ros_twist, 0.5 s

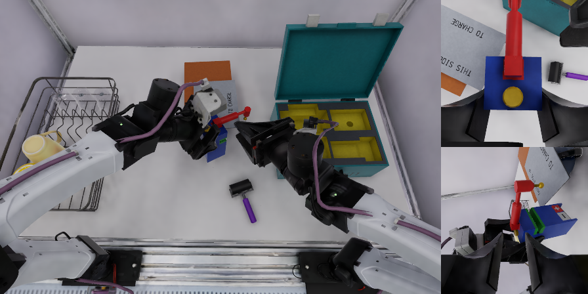R 283 -48 217, 85 45 -29, -25 -14 -96, 34. L 298 34 156, 38 -69 -61, -87 -50 3, 60. Camera -1 0 728, 43 0 -90, 1 -100 0

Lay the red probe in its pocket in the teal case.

right_twist: {linear: {x: 0.036, y: 0.011, z: -0.017}, angular: {x: 0.12, y: 0.02, z: -0.02}}
right_gripper: {position: 0.034}
left_twist: {linear: {x: 0.002, y: -0.001, z: 0.000}, angular: {x: 0.00, y: -0.01, z: 0.01}}
left_gripper: {position: 0.040}
